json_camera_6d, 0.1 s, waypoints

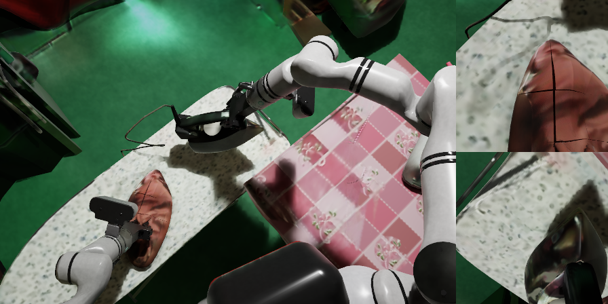R -5 -84 902, -48 23 84, -8 95 -31, 26. L -233 194 983, 10 -5 99, 97 23 -8, 24. Camera 1038, 0 -32 -95
{"right": {"position": [-0.005, -0.084, 0.902], "rotation": [0.871, 0.218, 0.440, -0.081, 0.948, -0.309], "gripper": 0.026}, "left": {"position": [-0.233, 0.194, 0.983], "rotation": [0.228, -0.971, -0.070, 0.969, 0.233, -0.082], "gripper": 0.024}}

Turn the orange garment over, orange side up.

{"right": {"position": [-0.005, -0.085, 0.902], "rotation": [0.871, 0.218, 0.441, -0.080, 0.948, -0.309], "gripper": 0.000}, "left": {"position": [-0.234, 0.192, 0.982], "rotation": [0.224, -0.971, -0.077, 0.969, 0.231, -0.083], "gripper": 0.000}}
